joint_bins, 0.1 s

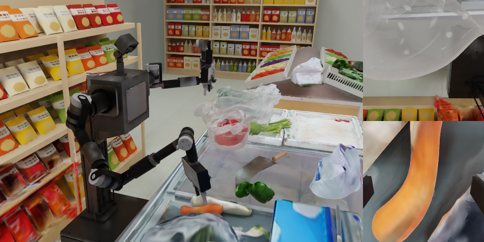R joints 158 -55 -114 -71 54 117 -30, 668 -447 98, 16 14 -98, 68 -73 1, 62. L joints -1 49 -45 -109 -111 133 -76, 424 430 292, -3 2 -100, -1 -100 -2, 82. Torso joints 492. Base. Camera 1031 -1632 877, -33 88 -34, 94 35 0

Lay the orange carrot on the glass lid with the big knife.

126 129 125 128 130 122 128 191 128 128 128 128 128 128 128 254 128 128 128 128
